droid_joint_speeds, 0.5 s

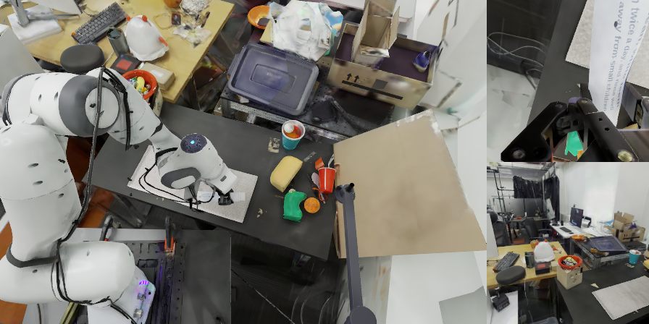R joints 3 39 -28 -143 52 179 17, 312 -306 154, -9 -26 -96, 100 -1 -9, 34. Camera -101 -346 1213, 46 -1 -89, -2 -100 0

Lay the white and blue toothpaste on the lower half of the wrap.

[0.53, 0.08, -0.18, -0.02, 0.00, -0.18, 0.50, 1.00]
